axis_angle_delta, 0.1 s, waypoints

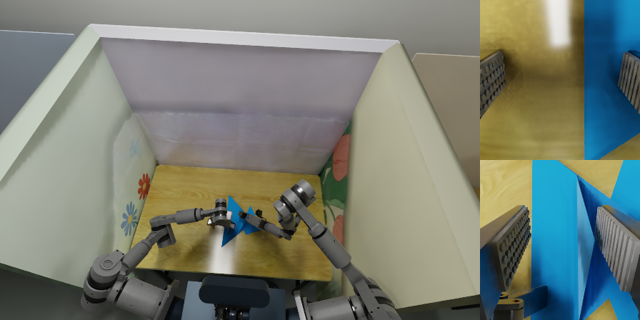R 424 -6 62, 50 53 -68, -2 -78 -63, 44. L 366 108 10, 1 4 -100, -10 -99 -4, 71. Camera -82 -10 1306, 56 4 -83, 8 -100 1

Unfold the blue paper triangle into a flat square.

right position: -0.3 -1.2 -1.0; rotation: -0.28 -0.73 -0.63 1.8; gripper: 4.7
left position: 0.0 0.1 0.0; rotation: 0.63 0.33 0.71 0.1; gripper: 7.0
